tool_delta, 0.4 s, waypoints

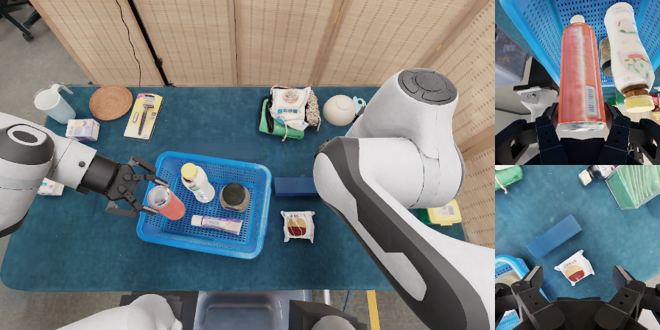R 215 596 205, -1 100 -2, 83 0 -56, 84. L -213 606 157, 77 60 -22, 29 -1 96, 53. Camera 839, 0 93 37, 100 0 0

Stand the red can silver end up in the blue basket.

R500501499500499500501 L512498513499503497460
